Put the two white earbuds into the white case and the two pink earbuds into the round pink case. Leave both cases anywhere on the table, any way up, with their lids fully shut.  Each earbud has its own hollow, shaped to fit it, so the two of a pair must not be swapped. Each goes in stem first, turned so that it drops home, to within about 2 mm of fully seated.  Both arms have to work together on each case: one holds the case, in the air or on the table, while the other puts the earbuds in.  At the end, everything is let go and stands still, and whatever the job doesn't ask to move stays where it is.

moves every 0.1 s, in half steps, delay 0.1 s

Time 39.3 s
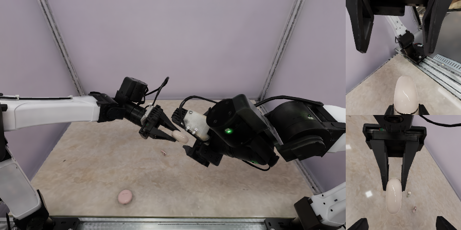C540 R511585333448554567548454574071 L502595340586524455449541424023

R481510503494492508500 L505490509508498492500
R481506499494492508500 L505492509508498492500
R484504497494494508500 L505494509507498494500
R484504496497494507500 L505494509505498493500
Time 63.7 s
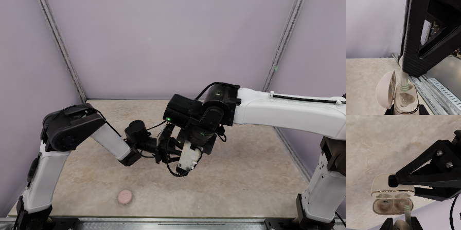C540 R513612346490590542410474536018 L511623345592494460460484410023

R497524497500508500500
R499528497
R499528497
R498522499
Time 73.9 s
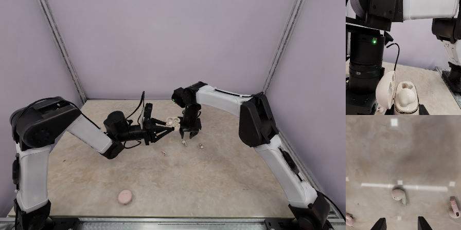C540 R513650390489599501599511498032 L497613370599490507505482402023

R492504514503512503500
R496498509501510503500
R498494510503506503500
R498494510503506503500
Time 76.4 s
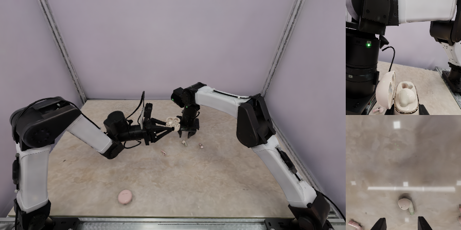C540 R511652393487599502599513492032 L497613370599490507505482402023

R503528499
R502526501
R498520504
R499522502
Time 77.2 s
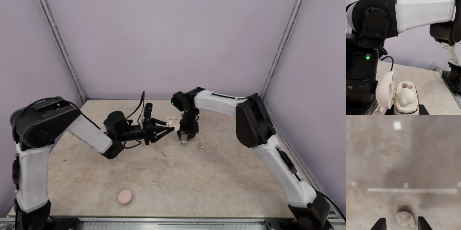C540 R511657393486599503599514492032 L497613370599490507505482402023

R503522497
R504522495
R504520495
R505520493
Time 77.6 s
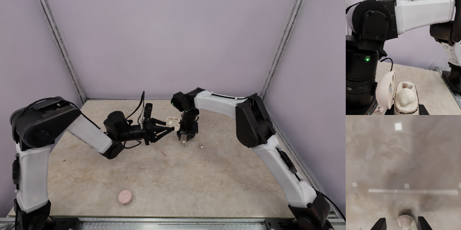C540 R511658393485599503599515492032 L497613370599490507505482402023

R505520493
R505520493
R504514495
R503512497
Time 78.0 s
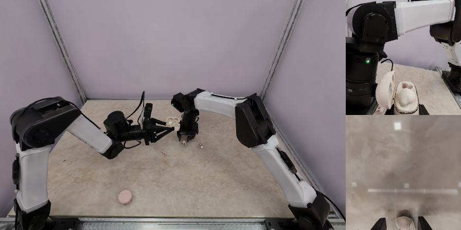C540 R511659393486599503599514491032 L497613370599490507505482402023

R503510499
R501510498
R501508498
R501506498
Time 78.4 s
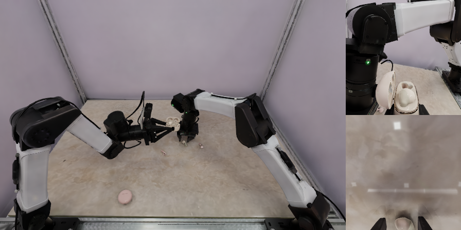C540 R511659393486599502599514491032 L497613370599490507505482402023

hold
hold
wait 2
R500502500501500498495
R502504501501500498495
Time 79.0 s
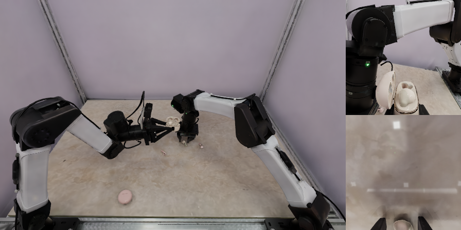C540 R511660393487599502599513491032 L497613370599489507505482402023

R500504500501500498494
R500502500500498500494
R500500500500498500494
R500500500500498500494
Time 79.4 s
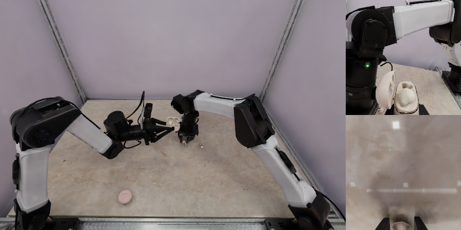C540 R511660393487599502599513491024 L497613370599489507505482402023

R500500500500498500494
R500500500500500500494
R500500500500500500494
R500500500500500500494
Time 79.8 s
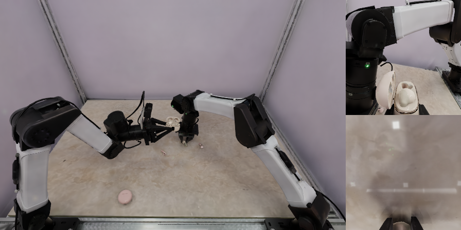C540 R511660393487599502599513491018 L497613370599489507505482402023

R498500499500500500495
R500486500500500500507
R500472500
R501448503504500500500
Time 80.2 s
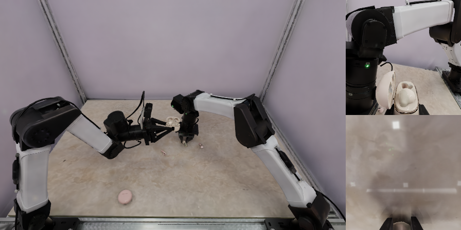C540 R511660393487599502599513491018 L497613370599489507505482402023

R500426506508498501500
R505408513519498501500
R509392519530496502500
R512372529544494503500
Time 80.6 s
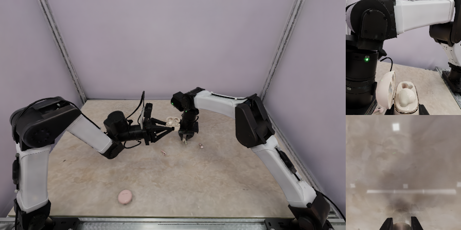C540 R512657394488599504599512491018 L497613370599489507505482402023

R512354538556492506500
R505348550565490510500
R501352555569490512500
R498362556571490511500
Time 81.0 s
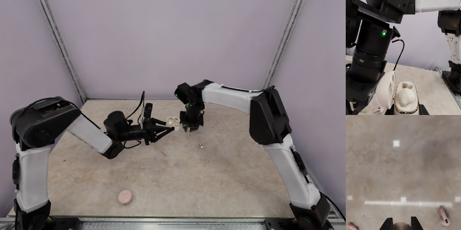C540 R516643397488597522599513495018 L497613370599489507505482402023

R496366555570490510500
R494364554571490511500
R493356553573490511500
R488354534574494514500
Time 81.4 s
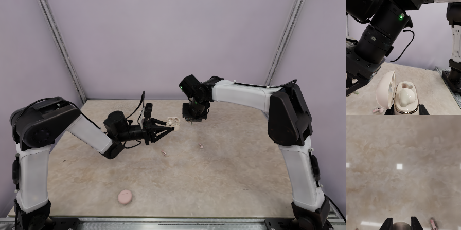C540 R518632402485588546599515503018 L497613370599489507505482402023

R481352514574498516500
R467354482573504522500
R458356456571508528500
R456360440568514533500
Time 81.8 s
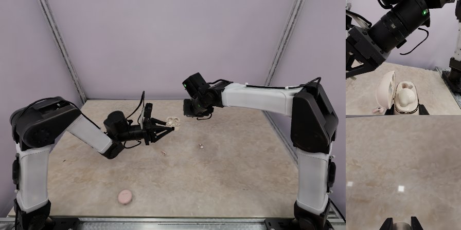C540 R517621401482572566598516510018 L497613370599489507505482402023

R459360433569518538500
R463360432567522541500
R470362431566526545500
R474370433563526546500
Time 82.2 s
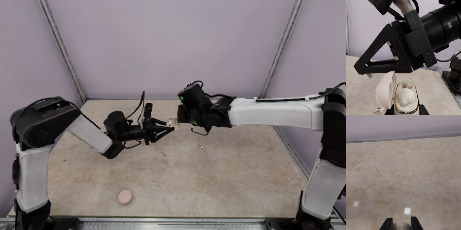C540 R509610388477551583597521514018 L497613370599489507505482402023

R480384439557524544500
R492404457545522538500
R497428471534520534500
R500446478527516529500
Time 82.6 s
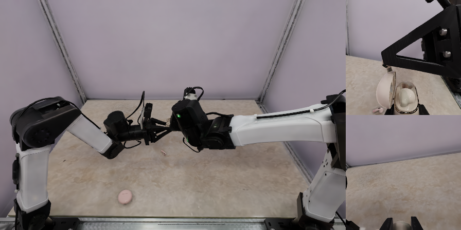C540 R504603378478530593595529513018 L497613370599489507505482402023

R495466476522512525500
R494480478517508520500
R495488485513506514500
R496494490509504510500
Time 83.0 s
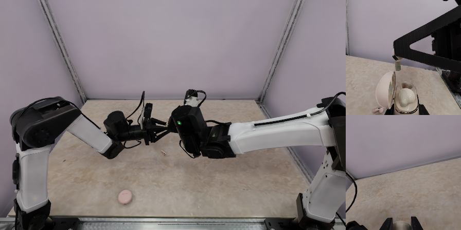C540 R503600375480520596593536512018 L497613370599489507505482402023

R498498490508504508500
R496500490506502507500
R496504490506502507500
R494504489504502506500
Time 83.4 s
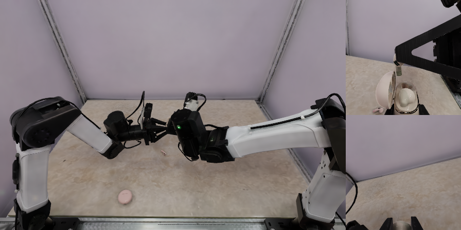C540 R503602375481518597592537511018 L497613370599489507505482402023

R495500491504502506500
R497494492504502506500
R499490493504500506500
R500488494504500506500
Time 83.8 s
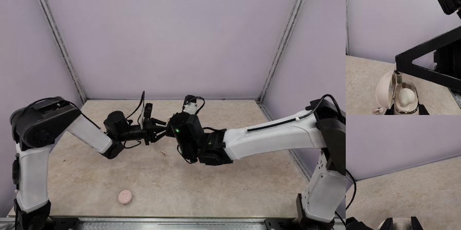C540 R502604374481518597592536511018 L497613370599489507505482402023

R500488494504500506500
R500488494504500506500
R500486494504500506500
R500488496
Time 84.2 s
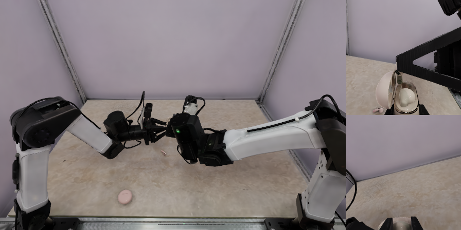C540 R502604374481517597592538511018 L497613370599489507505482402023

R501488498
R503490499
R503492499
R503494499
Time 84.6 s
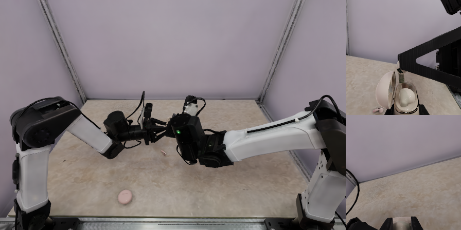C540 R502603373481516597591539512018 L497613370599489507505482402023

R503494499
R502494501
R500494500
R500494500
R500496500
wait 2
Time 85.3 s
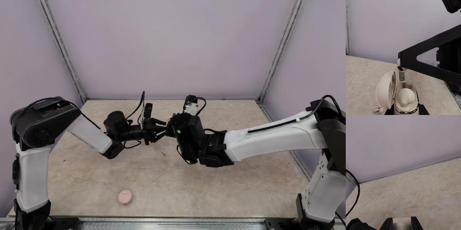C540 R502602373481515597591539512018 L497613370599489507505482402023

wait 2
R499504497501500498500
R500506496503500497500
R500510494504500495500
R499514491506502496500
R499516493
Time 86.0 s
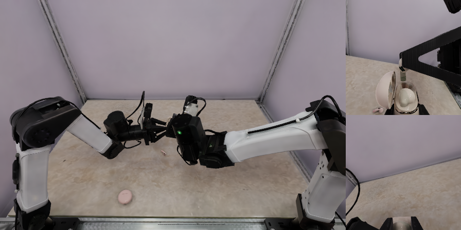C540 R502603373481515597592538512018 L497613370599489507505482402023

R497516497
R496518498
R497520501
R497522501
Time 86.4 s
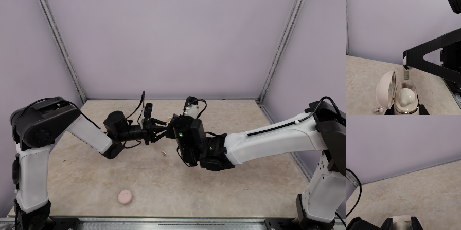C540 R502602372481512597592538513018 L497613370599489507505482402023

R497524501
R496524500
R496524500
R496520500
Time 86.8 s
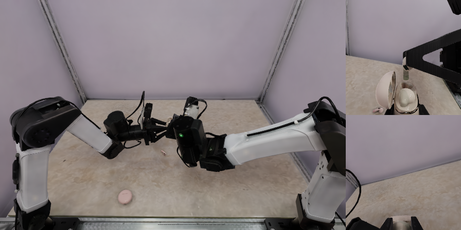C540 R502603372482512598592538512018 L497613370599489507505482402023

R497512501
hold
hold
hold
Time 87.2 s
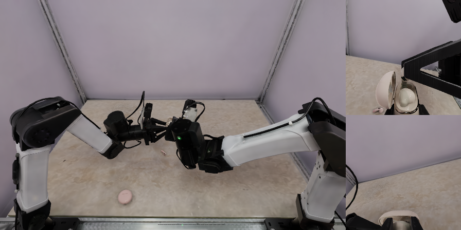C540 R502605372482513597592536512018 L497613370599489507505482402023

R505500504
R508502508
R508502508
R508502508
R504500506
R502498505
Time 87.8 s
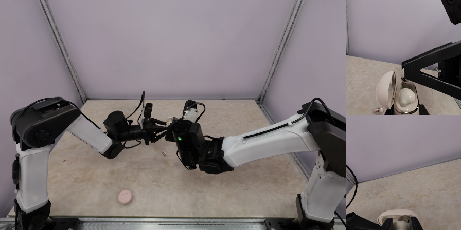C540 R502605372482513598592536512018 L497613370599489507505482402023

R502498505
R502502505
R501506503
R501508503
R499510502
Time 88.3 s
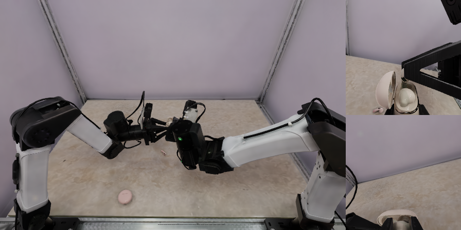C540 R502606372482513598592537512018 L497613370599489507505482402023

R497512501
R496514498
R496514498
R496510498
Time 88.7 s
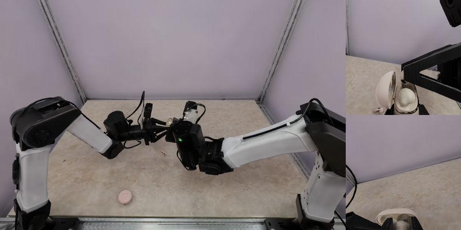C540 R502606372482512598592537512018 L497613370599489507505482402023

R497508501
R499506502
R499504502
R498506499
R498506499
R498504499
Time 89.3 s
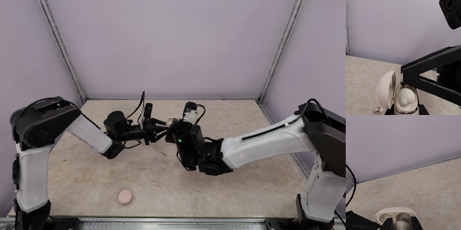C540 R502607372482513598592537512018 L497613370599489507505482402023

hold
hold
hold
R500500500500500500514
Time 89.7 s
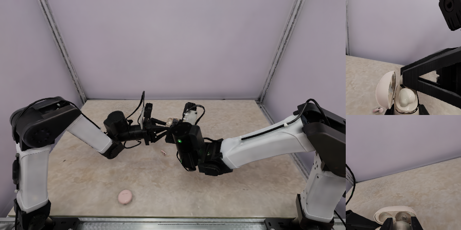C540 R502608372482513598592536512018 L497613370599489507505482402023

R500500500500500500509
R500500500500500500506
hold
hold
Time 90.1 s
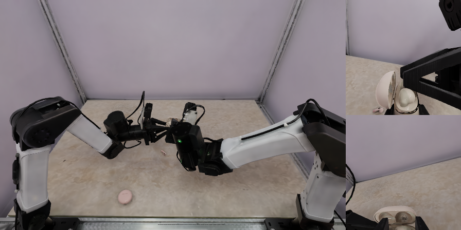C540 R502608372482513598592536512027 L497613370599489507505482402023

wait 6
R503486499
R506474496
R512454492498498499500 L501502498
R519436486496496500500 L502502494502502501500
R527420481487492501500 L506502485508506501500
R531412478477488503500 L511502479513510501500
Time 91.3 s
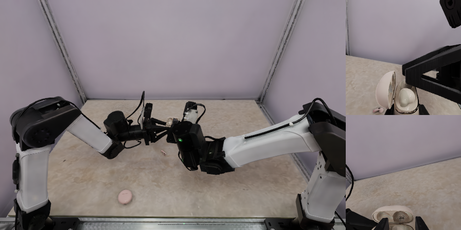C540 R504606371482515597593534512027 L497613370599489507505482402023

R535420478466482503500 L516504468522516500500
R538436477457478499500 L523504455526522500500
R545456476450474496500 L527500446530526500500
R550470475447472493500 L528494440536528498500
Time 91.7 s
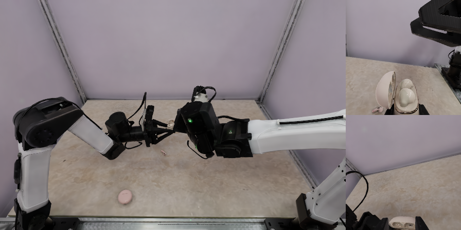C540 R508593368473526593591539515027 L499615368600491503502488401023

R549474471445472492500 L526492439538528498500
R549474466443470491500 L525494441538528498500
R549470462442470493500 L525498441536528498500
R550470458444470494500 L524502443535528500500
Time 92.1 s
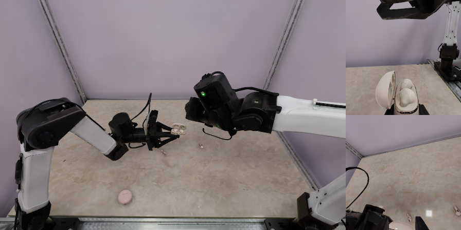C540 R514588367465548580590541515027 L502614361599490491491503400023

R544480451443474496500 L524508443532528502500
R535488448442476499500 L524510443532528502500
R521502446441484501500 L524510443531528504500
R507520447438490502500 L524510443532528502500
